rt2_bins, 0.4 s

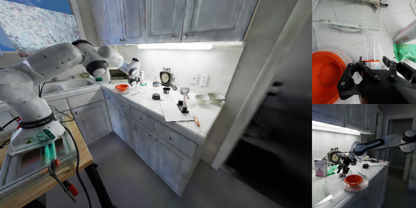R 787 250 44, 17 48 -86, 97 -24 6, 75. Camera 129 -763 409, 64 60 -47, 70 -72 3

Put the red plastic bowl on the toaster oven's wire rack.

0 104 106 163 123 81 162 155
